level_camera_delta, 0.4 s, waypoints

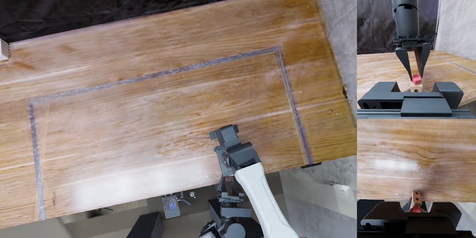R 183 876 -58, 5 100 -4, 96 -3 26, 21. L 182 928 -69, 5 1 100, 100 1 -5, 26. Camera 959, 0 99 15, 100 0 0

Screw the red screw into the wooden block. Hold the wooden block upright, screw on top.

R503503503501466506479 L500501500500501501474
